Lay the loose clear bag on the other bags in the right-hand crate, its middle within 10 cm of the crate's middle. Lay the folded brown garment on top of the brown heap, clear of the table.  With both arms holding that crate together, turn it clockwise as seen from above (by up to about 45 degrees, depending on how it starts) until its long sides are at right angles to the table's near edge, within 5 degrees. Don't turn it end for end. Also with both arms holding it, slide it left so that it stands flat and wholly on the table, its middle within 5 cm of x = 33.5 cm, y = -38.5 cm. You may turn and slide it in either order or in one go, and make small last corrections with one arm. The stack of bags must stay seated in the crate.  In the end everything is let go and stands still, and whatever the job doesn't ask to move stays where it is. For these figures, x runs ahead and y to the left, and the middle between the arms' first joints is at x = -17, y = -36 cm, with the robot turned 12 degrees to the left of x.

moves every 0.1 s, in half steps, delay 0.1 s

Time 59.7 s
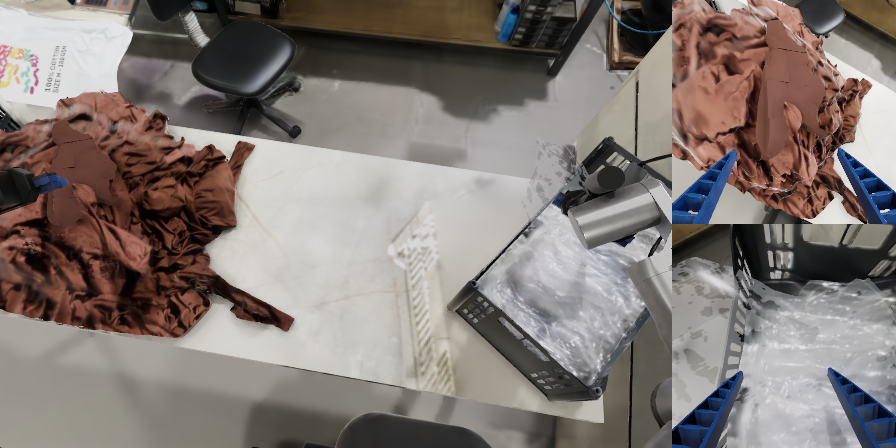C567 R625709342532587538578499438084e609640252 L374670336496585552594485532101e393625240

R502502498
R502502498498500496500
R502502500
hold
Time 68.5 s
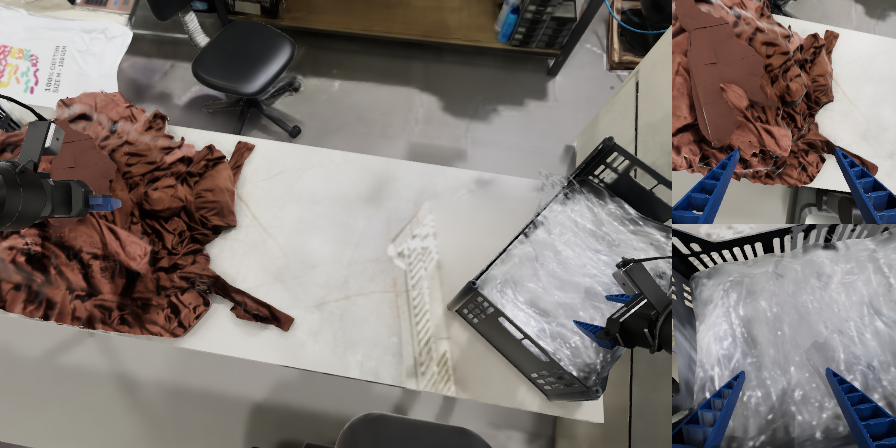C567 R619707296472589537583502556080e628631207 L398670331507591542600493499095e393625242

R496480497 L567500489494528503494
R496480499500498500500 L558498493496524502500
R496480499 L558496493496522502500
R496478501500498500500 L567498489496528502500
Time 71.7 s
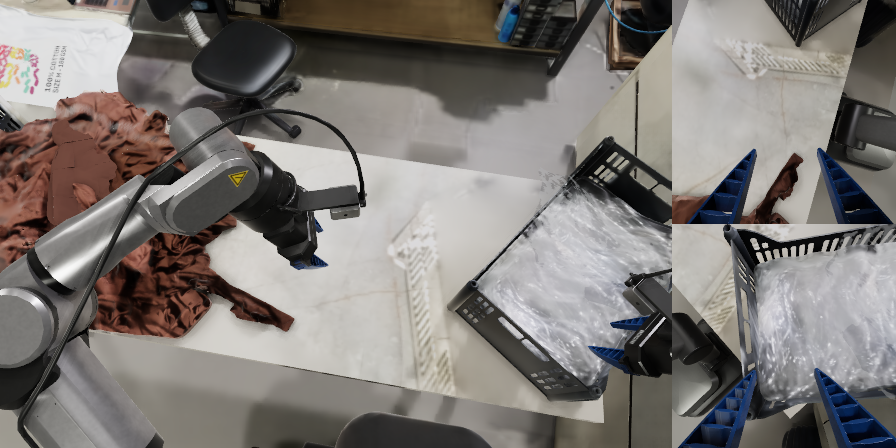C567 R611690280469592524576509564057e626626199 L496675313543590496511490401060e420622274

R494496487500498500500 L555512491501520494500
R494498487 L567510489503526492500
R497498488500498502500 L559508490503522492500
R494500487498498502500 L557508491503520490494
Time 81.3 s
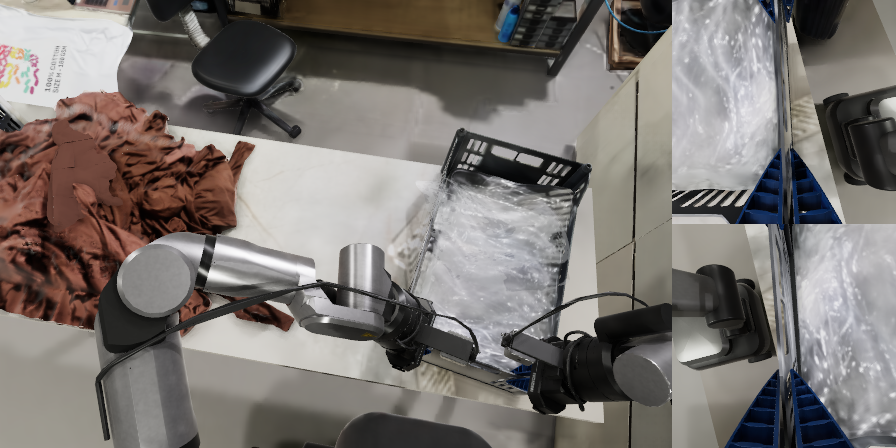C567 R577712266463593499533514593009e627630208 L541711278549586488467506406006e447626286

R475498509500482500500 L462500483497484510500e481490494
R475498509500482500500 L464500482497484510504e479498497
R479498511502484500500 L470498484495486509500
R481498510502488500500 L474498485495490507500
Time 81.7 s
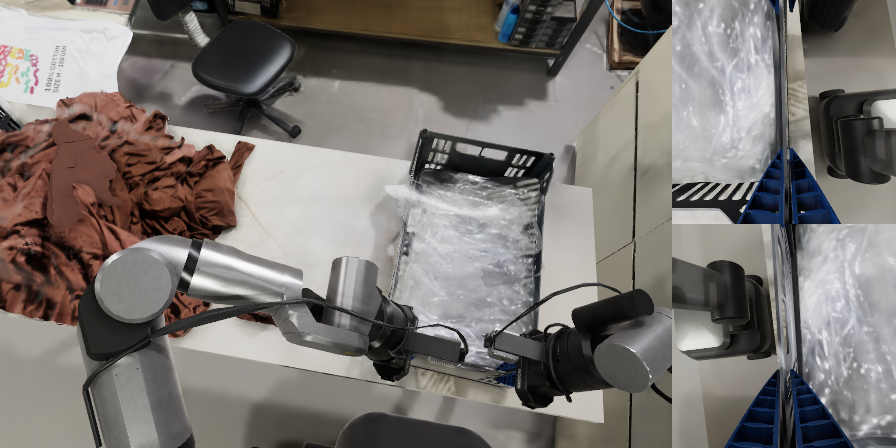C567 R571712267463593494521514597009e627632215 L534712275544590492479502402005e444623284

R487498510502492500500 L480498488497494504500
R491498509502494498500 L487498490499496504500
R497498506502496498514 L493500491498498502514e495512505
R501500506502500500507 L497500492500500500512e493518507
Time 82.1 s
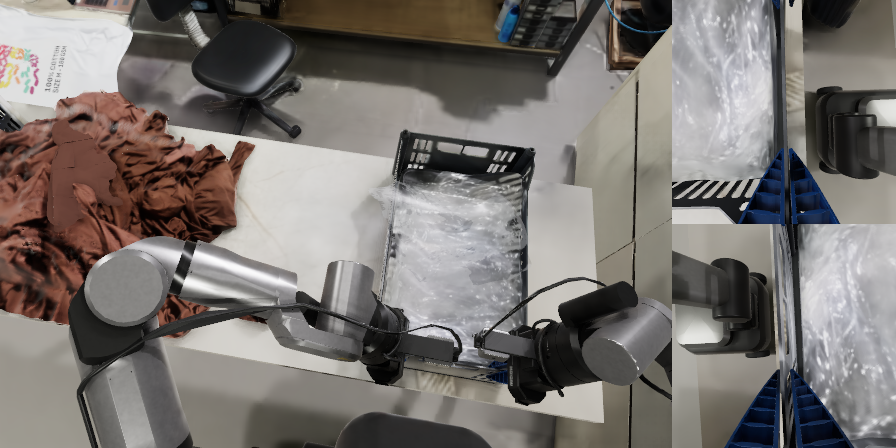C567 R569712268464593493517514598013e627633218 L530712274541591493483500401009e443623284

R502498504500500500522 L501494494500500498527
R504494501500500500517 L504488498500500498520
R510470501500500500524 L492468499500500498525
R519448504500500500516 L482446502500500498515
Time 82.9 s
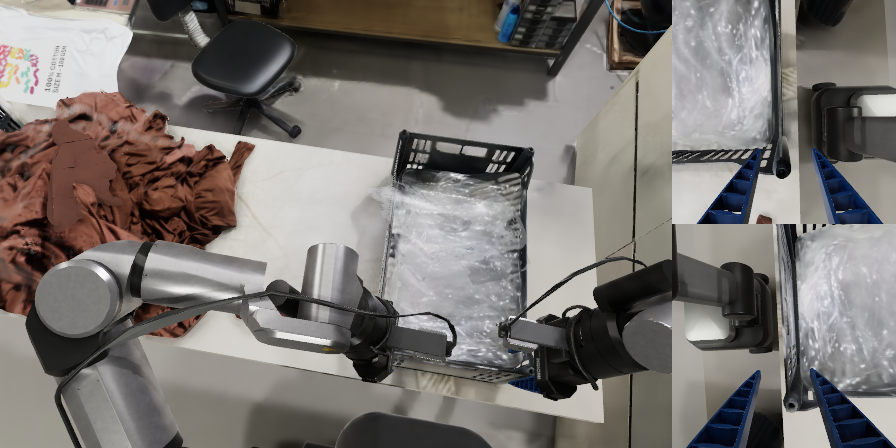C567 R574695269464593492517515597049e626630216 L525696274540591492483499401050e434622281

L502494498
L504494498
L504494499
L502496500
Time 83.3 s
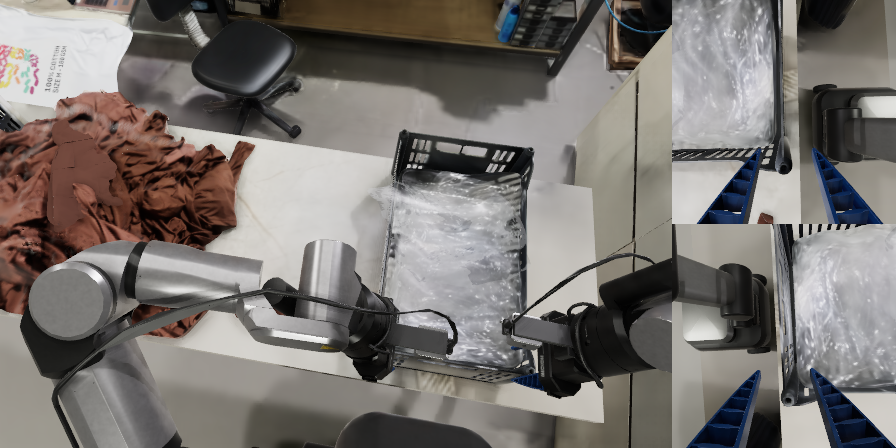C567 R574694270464593493518514597049e626629216 L525694274541591492483499401050e433621280

hold
hold
hold
hold
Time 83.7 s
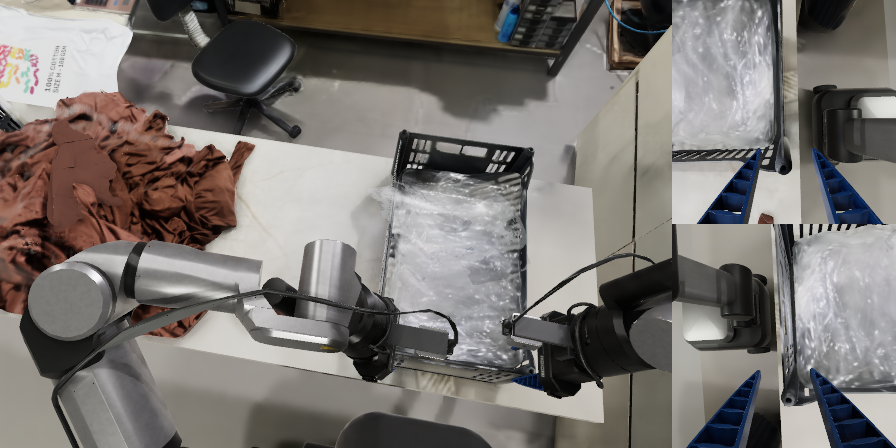C567 R574694269464593493517514597049e626629216 L525694274541591492483499401050e433621280

hold
hold
hold
hold
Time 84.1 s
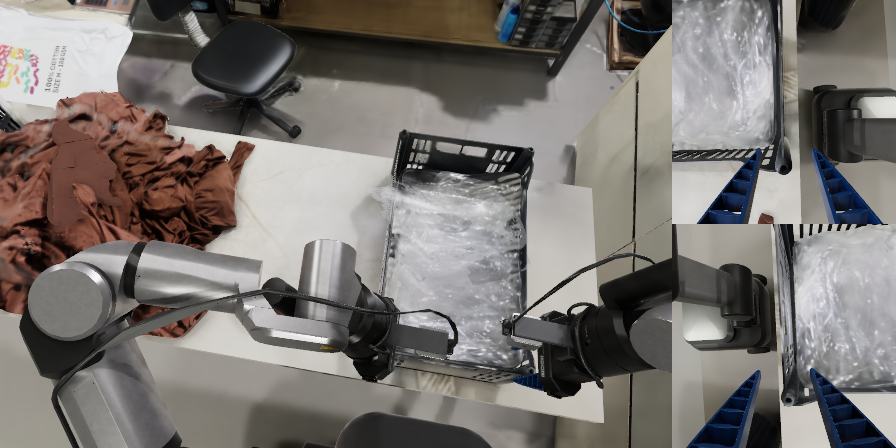C567 R574694270464593493517514598049e626629216 L525694274541591492483499401050e433621280

hold
hold
hold
hold
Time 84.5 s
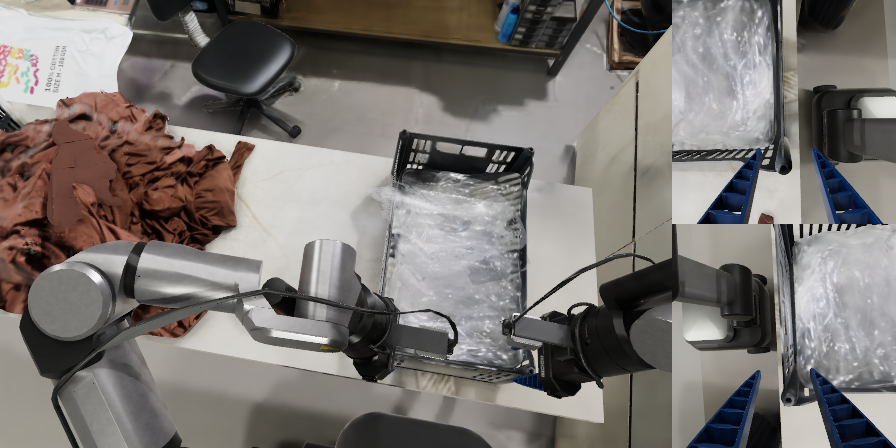C567 R574694270464593493517514598049e626629216 L525694274541591492483499401050e433621280

done
